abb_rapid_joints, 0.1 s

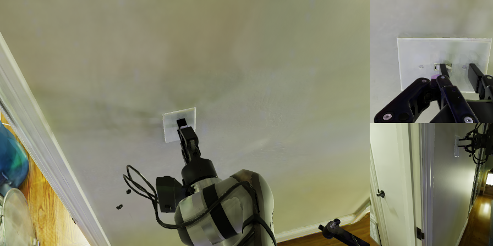R joints 37 -6 -46 -131 148 142 -69, 676 -56 352, 98 18 -4, 4 2 100, 29. Camera 161 -10 1103, 58 -6 -82, -10 -99 0
MoveAbsJ [37.1,-6.0,-46.0,-131.3,148.0,141.6,-68.5], vmax, fine, tool0;
g_MoveTo 29.1;

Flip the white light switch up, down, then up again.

MoveAbsJ [36.9,-8.6,-45.8,-131.7,148.2,141.3,-69.3], vmax, fine, tool0;
g_MoveTo 33.2;
